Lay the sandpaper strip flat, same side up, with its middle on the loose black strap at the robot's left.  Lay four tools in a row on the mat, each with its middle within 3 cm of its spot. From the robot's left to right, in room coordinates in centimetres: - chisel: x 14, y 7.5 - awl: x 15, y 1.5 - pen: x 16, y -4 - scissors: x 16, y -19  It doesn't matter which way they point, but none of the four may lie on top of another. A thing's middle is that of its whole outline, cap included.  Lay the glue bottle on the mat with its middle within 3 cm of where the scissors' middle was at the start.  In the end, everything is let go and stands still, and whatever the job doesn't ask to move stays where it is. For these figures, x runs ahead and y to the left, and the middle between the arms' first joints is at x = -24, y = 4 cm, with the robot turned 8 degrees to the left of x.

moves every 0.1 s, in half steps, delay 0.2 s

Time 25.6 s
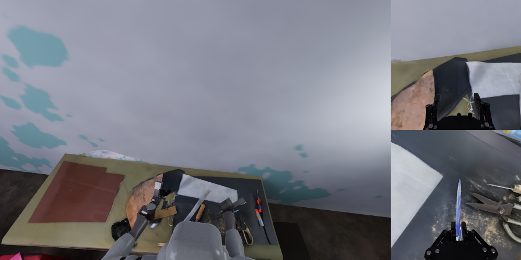C545 R570854364523597512546500411011e558770279 L447814402522550584597500474068e401758275

R418504468498448498491
R412504466498442498491e524506461
R412508468498444500491e531504471
R424514469498446498491
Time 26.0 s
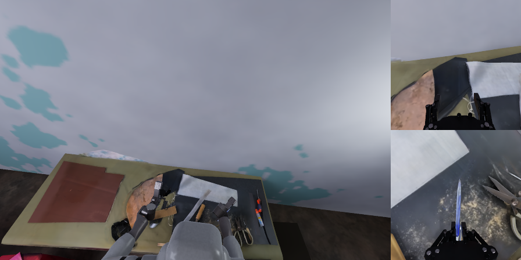C545 R553854360516597520575501434011e559771272 L447814402522550584597500474068e401758275

R439522476500458498491
R457530479500470498491
R480536485498482498491
R494538489498492498491
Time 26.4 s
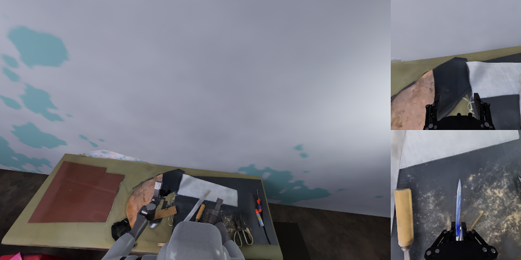C545 R540857356510596524591501457011e562772269 L447814402522550584597500474068e401758275

R503528496
R505520497e512498514
R504510499498500500514e516498513
R508504499498498498514
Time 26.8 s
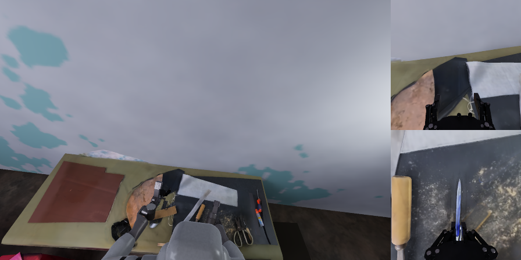C545 R537863354509597525593501463011e564771271 L447814402522550584597500474068e401758275

R508502499498500498511
R507504497
R505504497
R503502496
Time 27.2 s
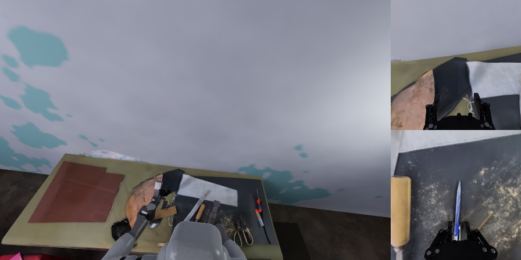C545 R538863355509597524593501463024e565771272 L447814402522550584597500474068e401758275

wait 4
R500486500
R500470500
R508460501502496500500
R519458497502494500500
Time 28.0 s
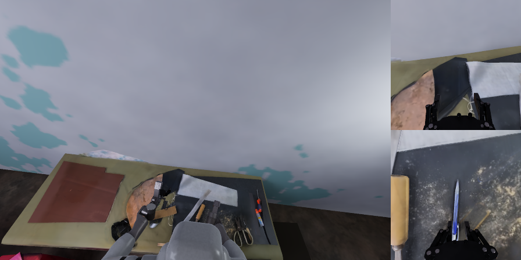C545 R538862354510597523593499463024e565771271 L447814402522550584597500474068e401758275

R538454490500490498500
R549452488501486496500
R572458483501482494508
R582462479501478494509
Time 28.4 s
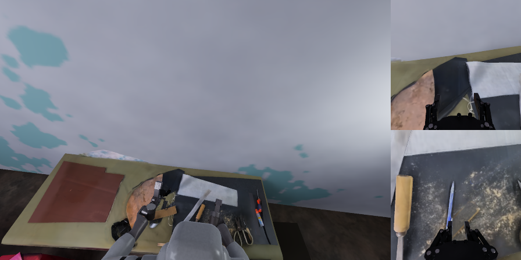C545 R544851352509597524595498470024e573770266 L447814402522550584597500474068e401758275

R601472474501472492511
R610478469501468492507
R619482469500470490509
R614482470500470490506
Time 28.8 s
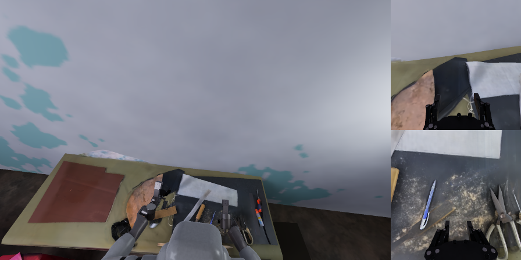C545 R563846347507596526599495490037e590764260 L447814402522550584597500474068e401758275

R598484473500474490507
R583488475499478492505
R560492481499482494505
R553492484499486494500
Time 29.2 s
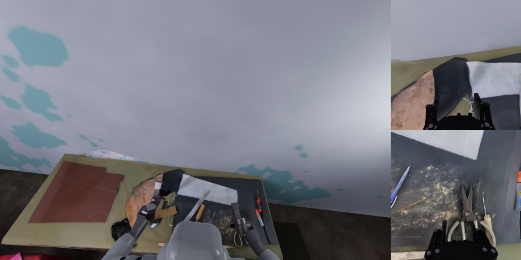C545 R582843342507596527599491509046e609752257 L447814402522550584597500474068e401758275

R526496490500492498500
R511498496e513484506
hold
R499498504
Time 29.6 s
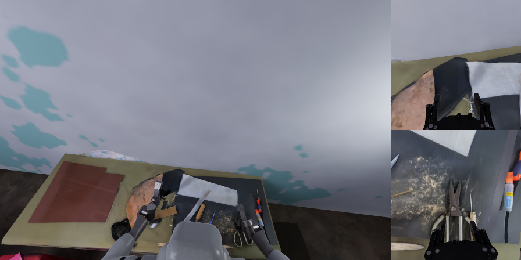C545 R589842339508596527598488515049e616745257 L447814402522550584597500474068e401758275

R499498504
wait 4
R499514506
R500530510
R501550516
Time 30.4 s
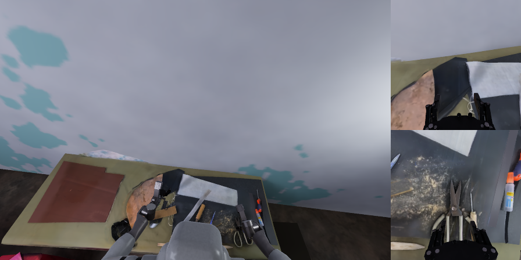C545 R589842340508596528598488515049e616745258 L447814402522550584597500474068e401758275

R503562521498500498500
R503562521
R501558518
R502544512
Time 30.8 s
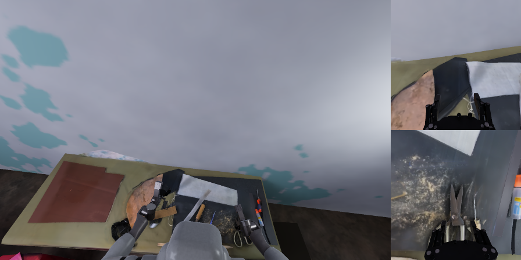C545 R589854344508596527598487516049e612750262 L447814402522550584597500474068e401758275

R501532504
R500518502
R500512500
R500506500500500500491
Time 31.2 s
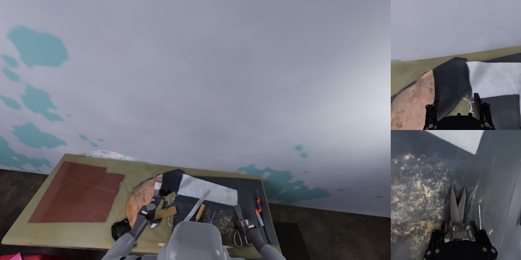C545 R589861346508596527598487516049e609753265 L447814402522550584597500474068e401758275

R500506498500500500491
R500506498500500500488
R500506498500500500492
R500502500500500500476
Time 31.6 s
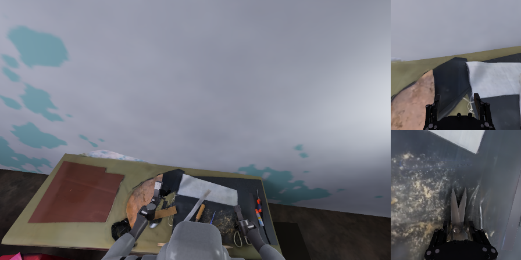C545 R589861346508596528598487516038e608753266 L447814402522550584597500474068e401758275

R502502500500500500479
R502502498500500500480
R502502498498500498480
R500488498
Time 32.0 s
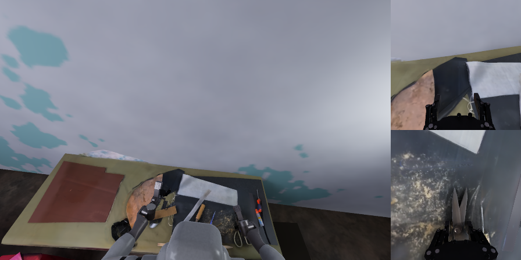C545 R589862346508596528598487516035e608753266 L447814402522550584597500474068e401758275

R500476498
R492460509
R487452516
R480458521
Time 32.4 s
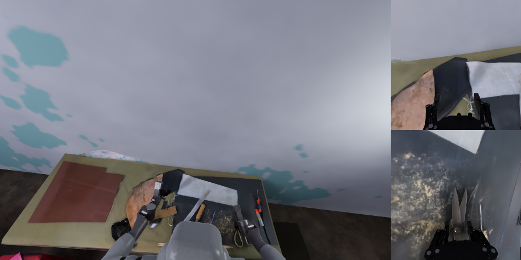C545 R589858346509596526598486516034e609753265 L447814402522550584597500474068e401758275

R480470521
R488484514
R492492509
R497496504
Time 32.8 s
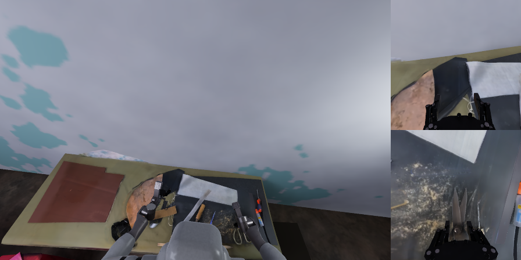C545 R586852349509596527598486516034e609753265 L447814402522550584597500474068e401758275

R497496504
R497496504
R497496504
hold
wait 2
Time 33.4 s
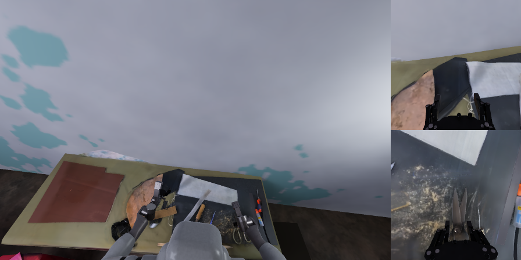C545 R585851349509596527598486516034e608754265 L447814402522550584597500474068e401758275

hold
R499500504504510503490
R496500510506518503490
R492502511505528505490
R490504513505536507490
R489504516507544507490
R487504518509550508490
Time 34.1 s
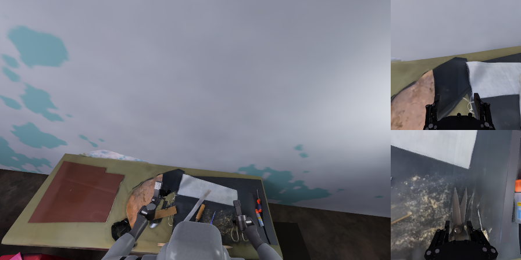C545 R585851352511595529599488500034e604757264 L447814402522550584597500474068e401758275

R483506518511550510490
R483510518511550510490
R488518514507542507490
R488526512505534507490
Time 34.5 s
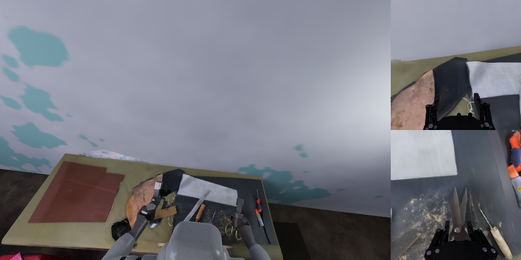C545 R583851357518593532591496460034e591765263 L447814402522550584597500474068e401758275

R492530509503526505490
R495534505504518503490
R499534504502508500490
R500534500
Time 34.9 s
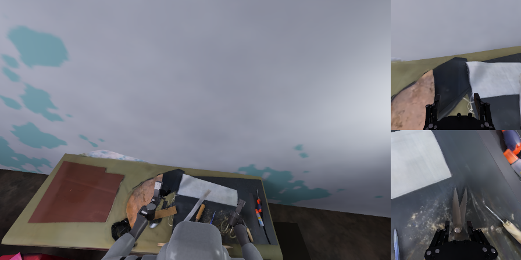C545 R581857359521593531582501442034e583768265 L447814402522550584597500474068e401758275

R500524500
R500516498
R500508500500500500514
R500504498500500500514
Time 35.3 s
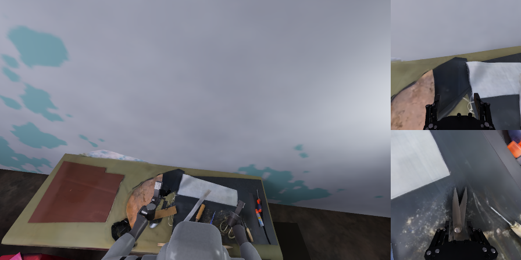C545 R581861359521593531581501442034e581769267 L447814402522550584597500474068e401758275

R500502500500500500511
Re490502496
Re490502496
R499506494
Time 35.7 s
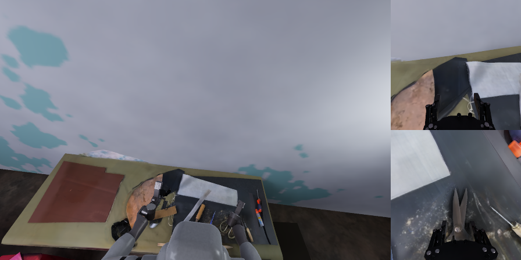C545 R581861360521593531581501442047e581769267 L447814402522550584597500474068e401758275

R501504494
hold
hold
hold
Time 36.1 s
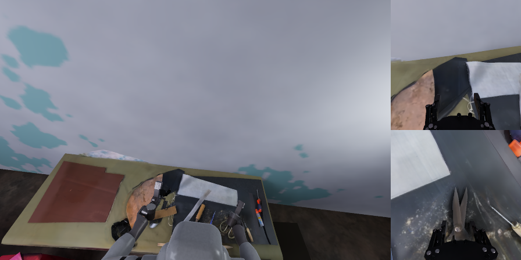C545 R581862359521593531581501442047e580769267 L447814402522550584597500474068e401758275

hold
hold
R500484500
R500468500
R509456493500492500500
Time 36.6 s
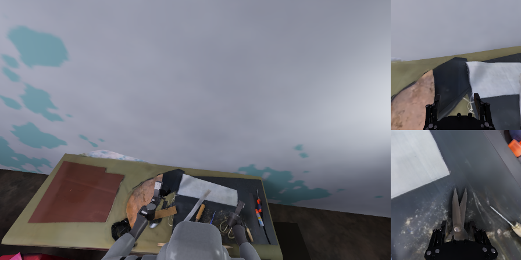C545 R581862359521593531581501442047e580769266 L447814402522550584597500474068e401758275

R517456484498486500500
R533456471496476499500
R538454464496468499500
R555462448494458499496
